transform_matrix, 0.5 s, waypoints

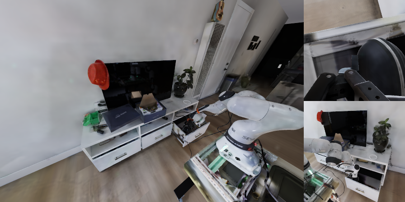R 456 -200 261, 28 42 -86, 95 -27 17, 63. Camera -24 638 1242, 73 -42 -54, -49 -87 2
matrix: 0.163 0.946 0.281 0.456 0.863 -0.275 0.424 -0.200 0.479 0.173 -0.861 0.261; gripper: 0.063

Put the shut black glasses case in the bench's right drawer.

matrix: 0.136 0.941 0.311 0.469 0.878 -0.260 0.402 -0.210 0.459 0.218 -0.861 0.230; gripper: 0.023
